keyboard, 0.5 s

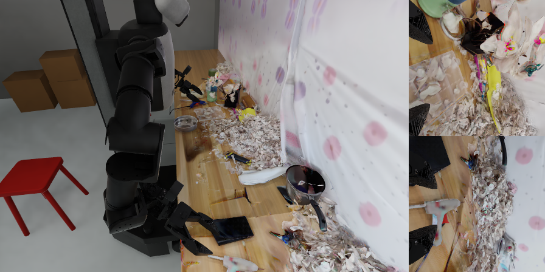R 31 659 304, 83 41 -39, -38 -10 -92, 61. L -15 648 1255, 81 58 -11, -15 2 -99, 92. Camera 742, 0 61 79, 100 0 0

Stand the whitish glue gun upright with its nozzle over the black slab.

R> a5 r1 s4 k1 e1 l2 x3
